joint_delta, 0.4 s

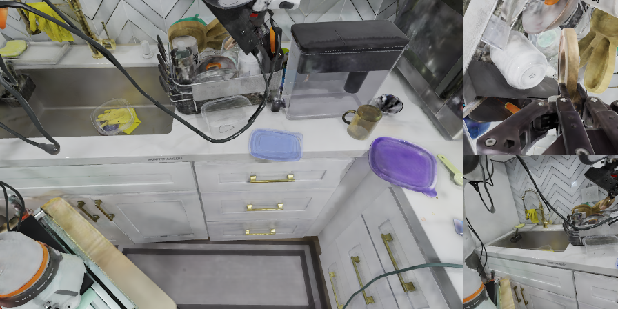R joints -15 16 -1 -88 43 120 -22, 735 -72 251, 45 47 -76, 5 84 55, 11. Camera 163 -448 569, 49 36 -79, 59 -81 0

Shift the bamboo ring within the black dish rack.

R535479544461483584337489
